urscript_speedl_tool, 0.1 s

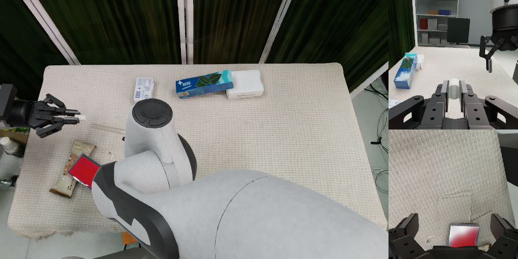R -150 712 152, -25 96 -11, -38 -21 -90, 85. L -339 660 299, 99 15 0, 1 -4 -100, 13. Camera 859, 1 93 37, 100 -1 0

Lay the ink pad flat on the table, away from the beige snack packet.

speedl(in_tool([-0.068, 0.021, 0.042, -0.01, -0.03, 0.07]), a=5) # right
rq_move(0) # right
speedl(in_tool([0.003, -0.007, -0.041, -0.01, 0.10, 0.01]), a=5) # left
rq_move(247) # left
